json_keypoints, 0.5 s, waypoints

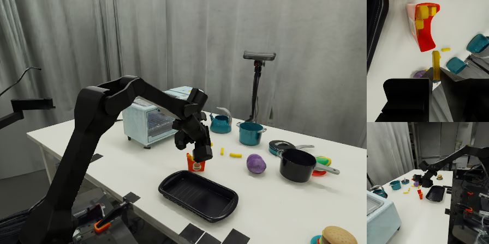R 554 137 120, 67 9 -74, 47 72 51, 8. Camera 37 -378 491, 57 74 -36, 79 -61 0
{"arm": {"points": [473.6, 126.2, 208.7, 547.3, 126.4, 112.9, 560.7, 146.7, 127.5]}}

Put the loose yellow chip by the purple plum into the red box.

{"arm": {"points": [466.0, 138.1, 212.0, 547.0, 137.4, 122.9, 553.9, 154.3, 131.2]}}
